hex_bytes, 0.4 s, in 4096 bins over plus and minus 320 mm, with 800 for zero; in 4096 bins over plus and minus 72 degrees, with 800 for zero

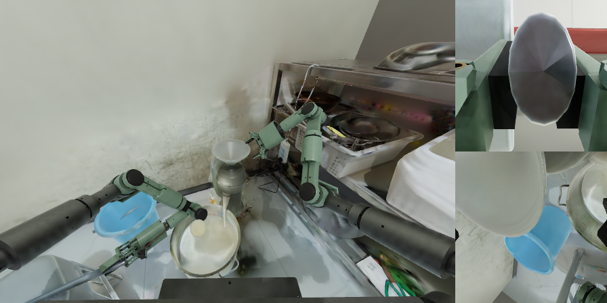R 111 453 643, -59 76 28, 39 57 -72, 75. L -409 596 175, -68 -8 -72, 7 -100 4, 15. Base. Camera 1129, -1 58 81, 100 2 0

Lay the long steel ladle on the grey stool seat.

8008008008008008000008047C18048007FA801609800800800
